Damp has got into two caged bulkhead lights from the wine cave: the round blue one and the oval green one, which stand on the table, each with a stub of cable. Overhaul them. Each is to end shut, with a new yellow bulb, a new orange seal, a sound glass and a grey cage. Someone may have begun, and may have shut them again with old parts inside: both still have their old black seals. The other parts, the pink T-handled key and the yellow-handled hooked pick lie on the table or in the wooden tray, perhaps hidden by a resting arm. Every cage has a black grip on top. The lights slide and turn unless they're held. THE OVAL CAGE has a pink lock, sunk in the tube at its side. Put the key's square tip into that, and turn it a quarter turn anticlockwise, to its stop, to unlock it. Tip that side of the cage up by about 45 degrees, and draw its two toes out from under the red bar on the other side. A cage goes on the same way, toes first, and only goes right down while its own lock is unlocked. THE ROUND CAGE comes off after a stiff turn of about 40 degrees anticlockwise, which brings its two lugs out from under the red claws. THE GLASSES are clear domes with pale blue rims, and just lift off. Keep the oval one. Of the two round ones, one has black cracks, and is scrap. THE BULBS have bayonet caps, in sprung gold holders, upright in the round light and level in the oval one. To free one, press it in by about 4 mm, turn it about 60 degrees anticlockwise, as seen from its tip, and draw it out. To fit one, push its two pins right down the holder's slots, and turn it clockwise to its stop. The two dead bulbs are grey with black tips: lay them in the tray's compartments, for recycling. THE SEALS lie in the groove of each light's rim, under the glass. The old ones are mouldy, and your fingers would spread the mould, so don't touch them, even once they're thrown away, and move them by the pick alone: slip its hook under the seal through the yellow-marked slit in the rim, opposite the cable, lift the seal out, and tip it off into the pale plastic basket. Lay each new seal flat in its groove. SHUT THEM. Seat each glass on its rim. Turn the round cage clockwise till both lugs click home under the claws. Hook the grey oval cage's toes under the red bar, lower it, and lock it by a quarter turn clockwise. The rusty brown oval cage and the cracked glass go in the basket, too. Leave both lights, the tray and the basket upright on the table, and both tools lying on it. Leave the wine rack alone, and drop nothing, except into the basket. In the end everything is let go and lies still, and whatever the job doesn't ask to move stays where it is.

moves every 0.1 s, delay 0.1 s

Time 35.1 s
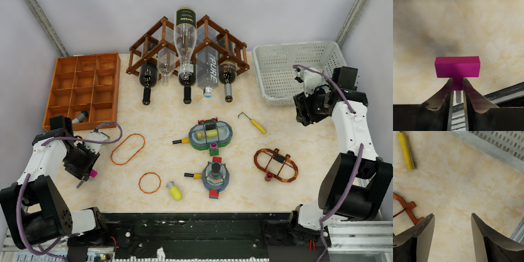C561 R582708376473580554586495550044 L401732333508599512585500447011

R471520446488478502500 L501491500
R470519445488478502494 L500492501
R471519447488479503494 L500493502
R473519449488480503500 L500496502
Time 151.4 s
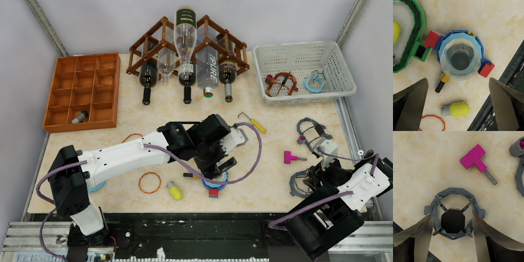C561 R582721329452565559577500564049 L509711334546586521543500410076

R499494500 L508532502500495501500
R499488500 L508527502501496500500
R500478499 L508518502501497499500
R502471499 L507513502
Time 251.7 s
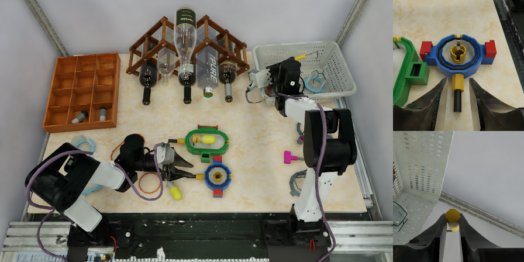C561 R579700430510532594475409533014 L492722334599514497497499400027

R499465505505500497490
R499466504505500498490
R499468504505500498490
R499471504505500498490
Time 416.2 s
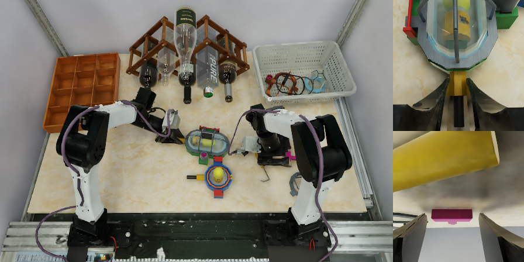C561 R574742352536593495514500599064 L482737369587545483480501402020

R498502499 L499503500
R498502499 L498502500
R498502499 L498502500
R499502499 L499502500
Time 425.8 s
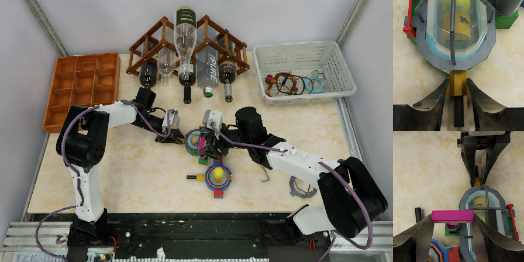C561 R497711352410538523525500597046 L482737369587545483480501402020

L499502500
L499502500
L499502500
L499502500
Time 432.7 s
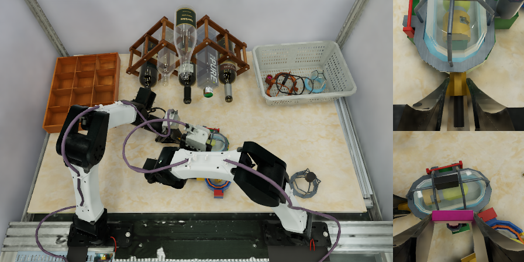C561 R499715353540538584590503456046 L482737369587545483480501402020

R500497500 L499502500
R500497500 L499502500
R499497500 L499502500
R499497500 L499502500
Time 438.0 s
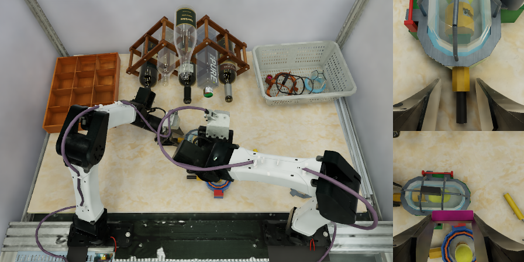C561 R512702352517549586598498482046 L481739370586548484481503402043

R533498496481489495490 L500473497498501497500
R531501494481489494490 L499468497498501497500
R532501494481488494490 L492456499498499497500
R531503492480487494490 L488443502500499495500
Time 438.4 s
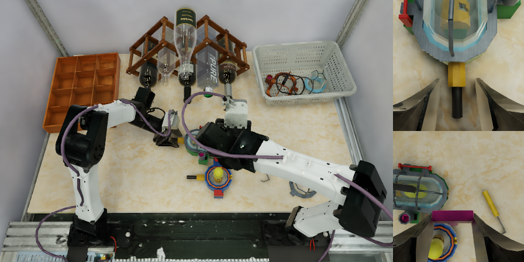C561 R525699352514561578599493487046 L479739369584551483481499402043

R530504493480487495490 L487435505501498493500
R531504493480488495490 L482434505502494493500
R530504493480487496490 L477440500501490494500
R528503493481487496490 L474446496500488496500
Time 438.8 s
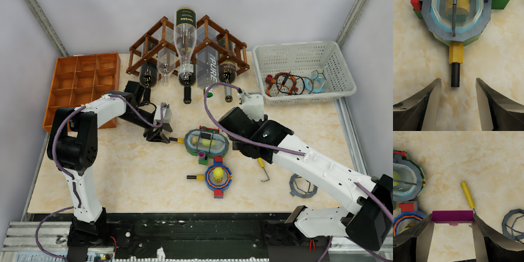C561 R537700351513574566599487495046 L470731370582555487486497401043

R529500495481486498490 L470453493498485497500
R528497496481486499490 L469458492497484498500
R525494499483486500490 L472463492496484498500
R526494499483486500490 L471466493496483498508
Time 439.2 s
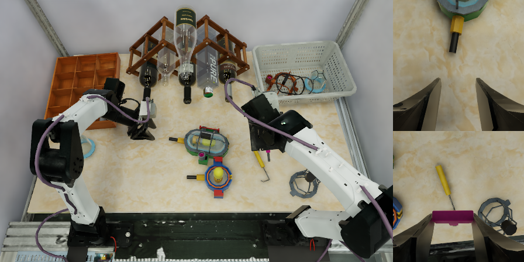C561 R551702349514585550598482503046 L457723370579561499501497400043

R527496499482485499490 L471469493497483498508
R526498500483486499490 L474472493497484498506
R527500501482485499490 L472474494498483498507
R529500501481485499490 L472476495498482498507
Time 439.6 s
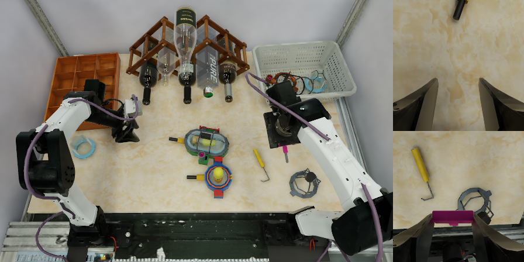C561 R562701348513592536598482512046 L444720368573567509518494402052

R527499502482486500490 L474478495499483498505
R530502503482486499490 L472478496499483498508
R531505502482486499490 L472478497500483499507
R529506502483487500490 L475479497500484498506
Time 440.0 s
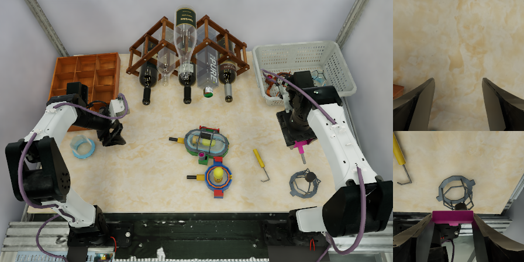C561 R574701347513597520596483522046 L431720366565573519536492407062

R531511503483487500490 L474480497501483499507
R532515504483487500490 L474480498501483499506
R533517504483488500490 L474480498502483499500
R532522505484489499490 L474480500502484499500
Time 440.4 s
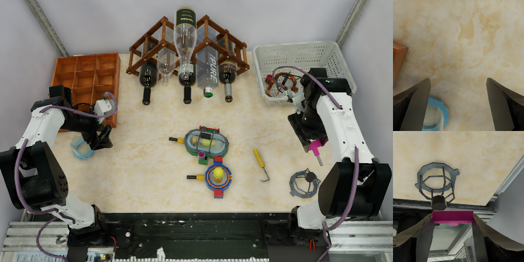C561 R585705346514599503594485532046 L418720365555579526552492415070

R532526505485489499490 L474481501503484499500
R533529506486489498490 L474481502503484500500
R526523506490491498490 L485480504504488498500
R526527506490492498490 L484478506505488499507
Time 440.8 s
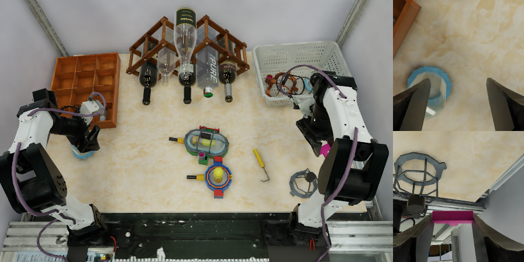C561 R595712345515598489591491540046 L406720362545584530565493424070

R527531505489492497490 L482477507506487500507
R531537504486492497490 L474476508506484501505
R525532503488493498490 L481475511508487500500
R526533503489493498490 L478475513508487501500
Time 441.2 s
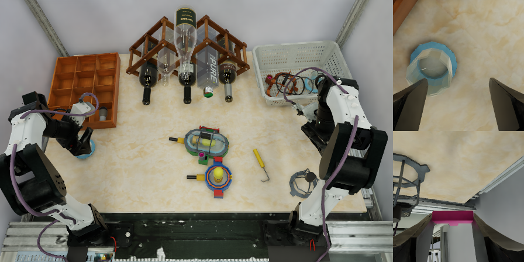C561 R602720346517596479589494545046 L397721359536588531574493433077

R525531503490493497490 L478475514508487501500
R526533503489494497490 L474475514509486502500
R520535501491495498490 L483477515509489500500
R513532502493495499490 L495479517509494498500
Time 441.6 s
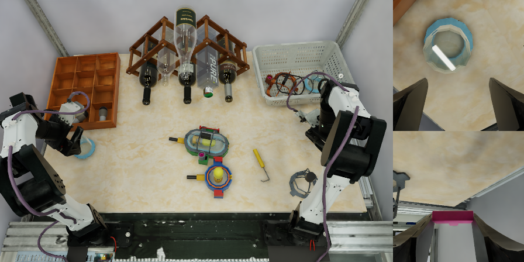C561 R609728346520594471587497549046 L388720358526591533582497443077

R508527502497496499490 L503479520510497496500
R506521503498497499490 L505479521511498496500
R504520502498498499490 L507480520511499495500
R503519502497498499490 L507481520511499495500
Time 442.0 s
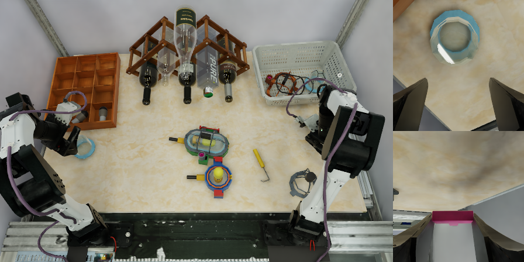C561 R611734346521593470586497551046 L386719358523591534584499445077

R502519501497499500490 L508482519511499495500
R502516500497499500490 L508485516510500495500
R501515499497499500490 L509489511507501495500
R501515499497499500490 L508491507506502496500
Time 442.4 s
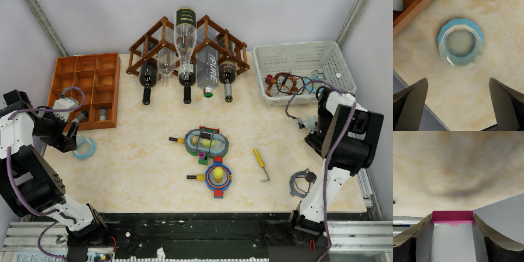C561 R612737346522593470586497552046 L386717361524589539585500447077

R501517499497499500490 L506493505504502498500
R501515498497499500490 L504497502
R501513498497499500490 L502500500
R501509498497499500490 L500502499
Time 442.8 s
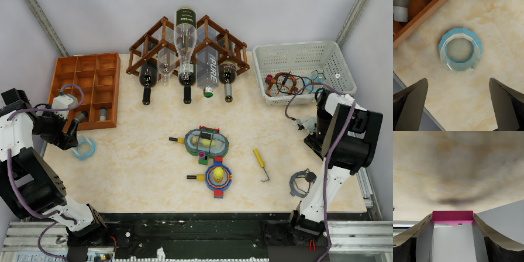C561 R612739346522593470586496552046 L387714363526586543585500447077

R501508499497499500490 L500503499
R501508498496499500490 L500503499
R501508498496499500490 L500503499
R501507499497499500490 L500503499
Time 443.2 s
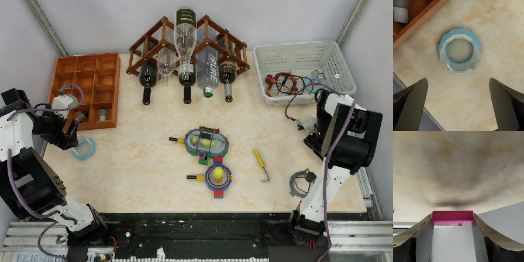C561 R612740346522593469586497552046 L388714363527586543585500447077

R500503500 L500503498
L500502498
R500499502 L500503498
L500502498
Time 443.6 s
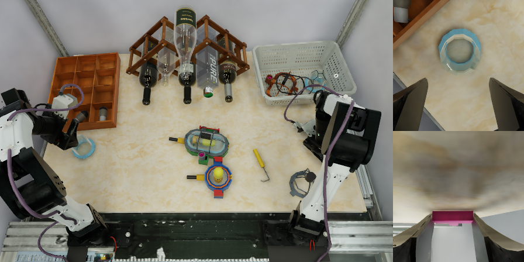C561 R612742346522592467585498552046 L387714363527586543585501447077

L500502498
L500502498
L500502498
L500502498
L500502498
L500502498
L500502499
L500502499
L500502499
L500502499
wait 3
R500499501500500500524 L504511506500497499500
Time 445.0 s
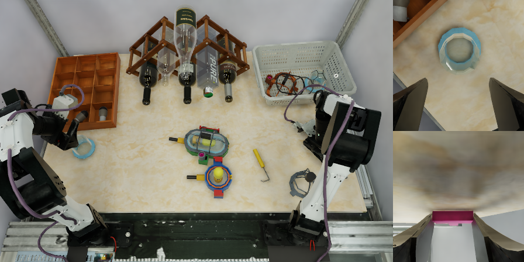C561 R612742346522592467585498552046 L388715362526587542585500447077

R500499501500500500524 L508522513500494499500
R500499500500500500523 L508528514500493499500
L504526515501493500500
R500494498 L498522513502493501500
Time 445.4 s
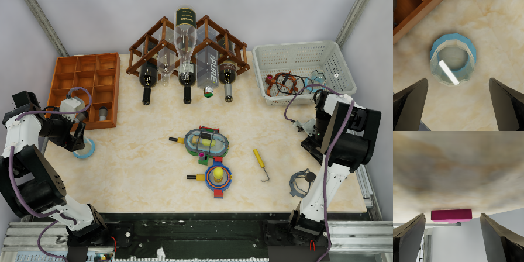C561 R612742346522592468585497552068 L391721363527587540585498447077

R500489498 L495520512503495501500
R500480499 L496513510503496501500
R499474498 L496507509503497500500
R499473497 L496501508503497501500
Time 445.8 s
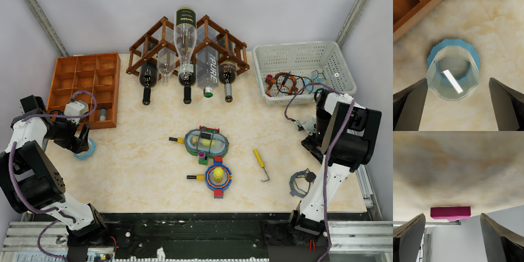C561 R612740347522592468585498552068 L391728364525587541587498450077

R499473496 L497499507502498500500
R499475495 L498499505
R499478496 L499499504
R498480496 L499499504
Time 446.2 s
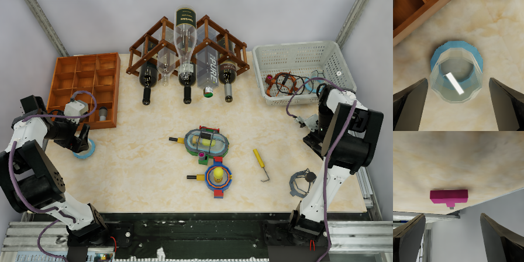C561 R612735347522592467585498552068 L391728365525587542587499451077

R498480496 L499498504
R499480496 L499498503
R499480496 L499498503
R499483497 L499498503
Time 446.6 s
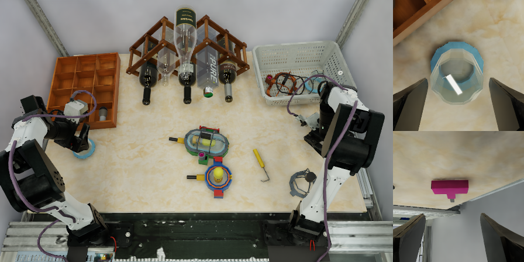C561 R612732347522592467585498552068 L390728366525587543588499452077

R499486497 L499498503
R499489497 L499497502
R499490497 L499497502
R499491497 L500497502
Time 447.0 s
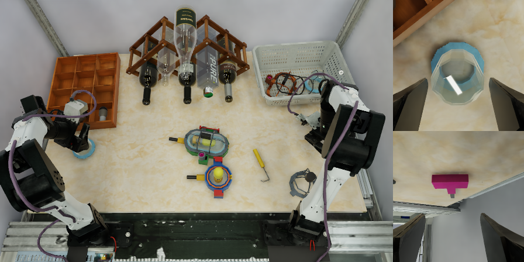C561 R612730346522592467585499552068 L390728366524587543588499452077

R500491498
R500492498
R500494498
R499498499
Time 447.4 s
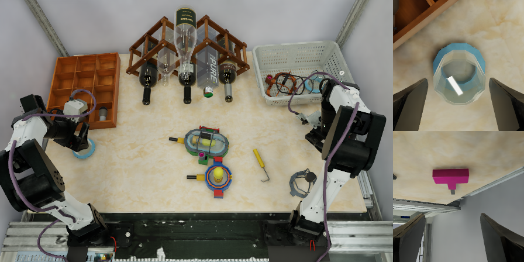C561 R612728346522592467585498552068 L390728366524587543588499452077

hold
hold
hold
L500500499500500500460
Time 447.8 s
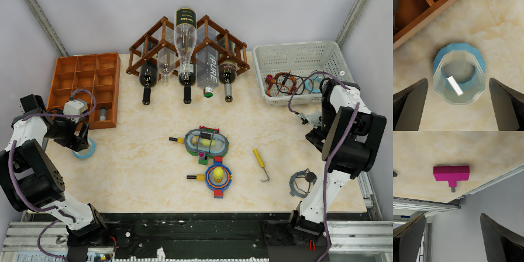C561 R612728346522592467585498552068 L390728366524587543588499452077

L500500499501500500460
L500500499500500500460
L500500499500500500460
L500500499500500500460
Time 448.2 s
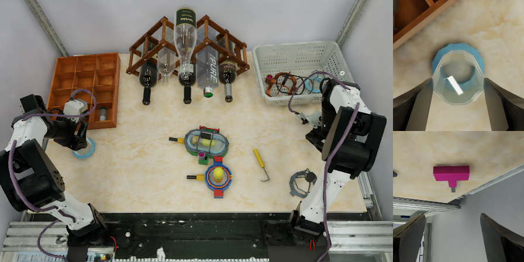C561 R612728346522592467585498552068 L390728366524587543588499452063

L500500499501500500460
L500491499
L500483499
L508467497
L516452497
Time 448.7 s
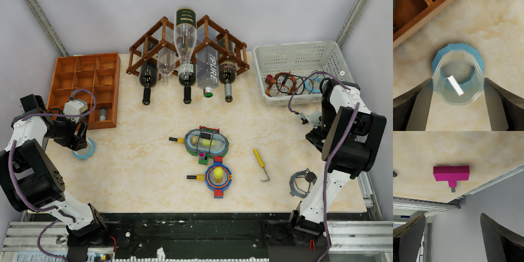C561 R612728346522592467585498552068 L390727366525587542588498452063

L527450494
L537457490
L541469484
L528483485496497499490
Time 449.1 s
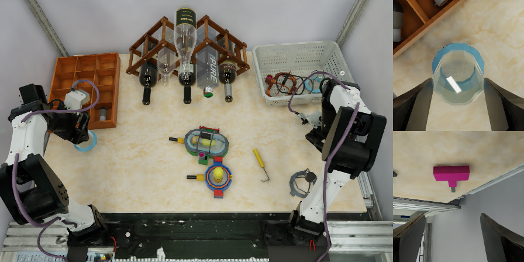C561 R612728346522592468585498552068 L399713366525585546586502449063

L526486486496496500490
L527486486496496500490
L533482486497496501490
L527483488499497501490
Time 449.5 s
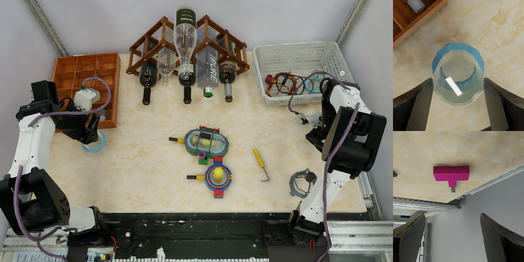C561 R612728346522592468585498552068 L409708363527586543586499448063

L526484488499496501490
L527486489499495501490
L534486488499496501490
L526488491499496501490
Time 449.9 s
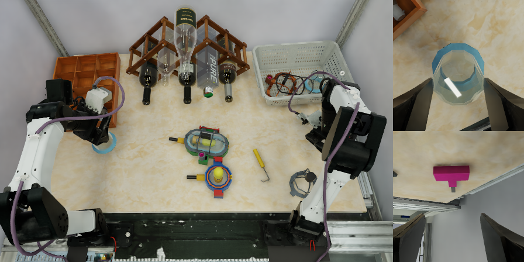C561 R612728346522592468585498552068 L420704360528586542585499447063

L525490491500494501490
L526492492500494502490
L534492491500495502490
L526493493501495501490
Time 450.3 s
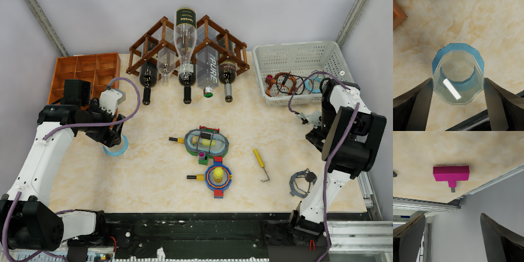C561 R612728346522592468585498552068 L431702356528587541584498446063

L524494494501493501490
L526496495502493501490
L535497493502494502490
L527496497503495501490
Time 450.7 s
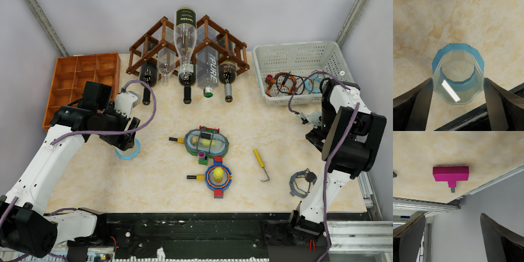C561 R612728346522592468585498552068 L442701352528588539583498445063

L525496500503493501490
L527496502504492500490
L536496501504493501490
L531495504504494500490
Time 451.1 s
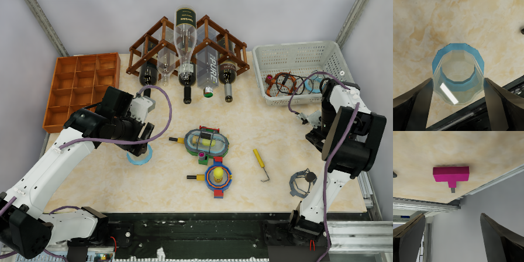C561 R612728346522592468585498552068 L452701347527588538583498444063

L531494507505493500490
L532494507505493500490
L540493504506494500490
L533494506505495499490
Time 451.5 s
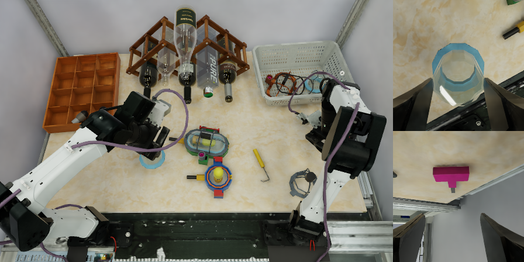C561 R612728346522592468585498552068 L463701344527589537583498444063

L532494506505493499490
L533494507505493499490
L542493504506493499490
L534495504505495499490
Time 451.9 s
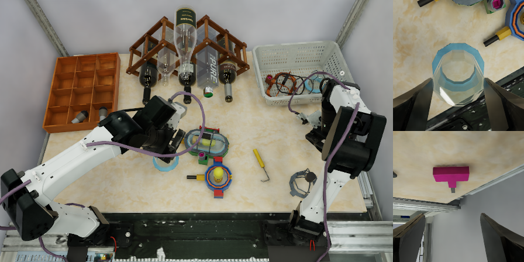C561 R612728346522592468585498552068 L474701342527589537583498444063

L533495504505494499490
L534494505505493499490
L542493504506494499490
L533496502505495500490
